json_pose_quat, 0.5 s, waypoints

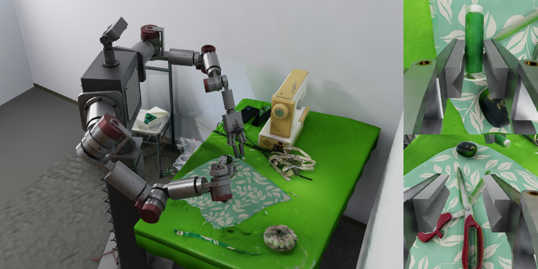R 440 -144 142, 3 81 -59, 100 -3 0, 31. L 503 45 80, 25 -40 -88, -86 -51 -1, 16. Camera 490 -1560 1284, -9 82 -56, 99 10 0
{"right": {"position": [0.440, -0.144, 0.142], "rotation": [0.314, -0.642, -0.620, -0.324], "gripper": 0.031}, "left": {"position": [0.503, 0.045, 0.080], "rotation": [0.115, 0.841, -0.483, 0.215], "gripper": 0.016}}

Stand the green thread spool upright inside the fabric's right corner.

{"right": {"rotation": [0.313, -0.642, -0.620, -0.324], "gripper": 0.033}, "left": {"position": [0.452, -0.053, 0.093], "rotation": [0.269, 0.657, -0.627, 0.321], "gripper": 0.000}}
